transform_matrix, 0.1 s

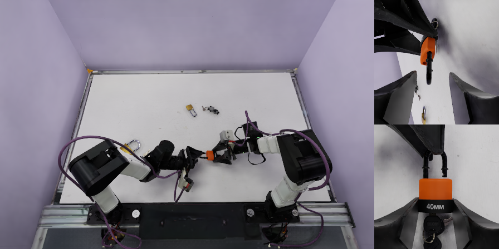R 233 -98 44, -6 95 -32, 100 6 -1, 46. L 215 -26 61, 9 -91 -41, -34 36 -87, 44. Camera -156 7 953, 51 1 -86, 0 -100 -2
right matrix: -0.012 0.998 -0.056 0.233 0.315 0.057 0.947 -0.098 0.949 -0.006 -0.315 0.044; gripper: 0.046
left matrix: -0.937 -0.338 0.092 0.215 -0.218 0.356 -0.909 -0.026 0.275 -0.871 -0.407 0.061; gripper: 0.044

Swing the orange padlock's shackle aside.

right matrix: -0.010 0.999 -0.053 0.234 0.321 0.053 0.945 -0.098 0.947 -0.007 -0.321 0.044; gripper: 0.001
left matrix: -0.940 -0.330 0.087 0.216 -0.208 0.352 -0.912 -0.032 0.270 -0.876 -0.400 0.063
